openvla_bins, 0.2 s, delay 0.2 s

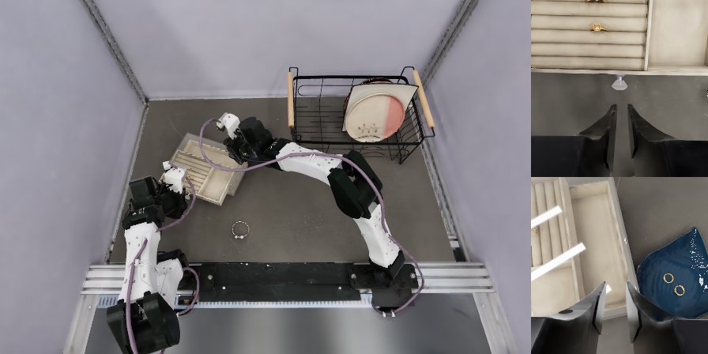R -113 -88 991, -70 -17 70, 56 -74 38, 26. L -266 86 935, 27 -24 93, 94 27 -20, 15. Camera 946, -3 -48 -88

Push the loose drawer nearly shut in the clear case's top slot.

128 128 128 128 128 128 76 131 120 131 127 128 128 43
